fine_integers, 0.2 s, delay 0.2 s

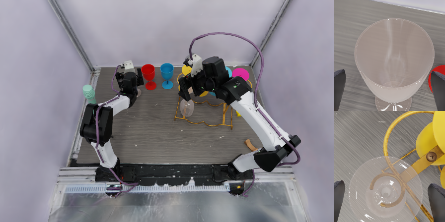R 306 -66 345, 58 58 -56, 68 -73 -5, 87. L 519 245 167, 93 23 -27, 24 -97 -2, 87. Camera -162 11 973, 49 2 -87, -1 -100 -3
30586,-6610,34545,-23230,-8827,-11956,8662,51932,24543,16664,-23711,-2694,-17879,8662

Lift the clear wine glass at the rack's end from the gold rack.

30819,-6513,34910,-23090,-8780,-12136,8700,51930,24543,17057,-23675,-2755,-17972,8700
